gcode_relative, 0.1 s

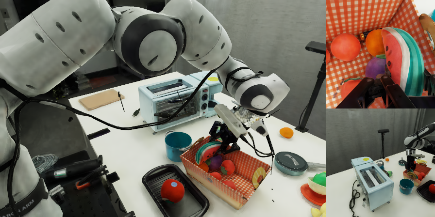R 603 -6 88, -44 35 -83, 16 94 31, 45. Camera 114 -457 637, 46 75 -49, 84 -54 -4

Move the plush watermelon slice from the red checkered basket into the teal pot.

G91 G1 X-0.1 Y-1.0 Z13.0 A0.0 B0.1 C0.0 S4.3
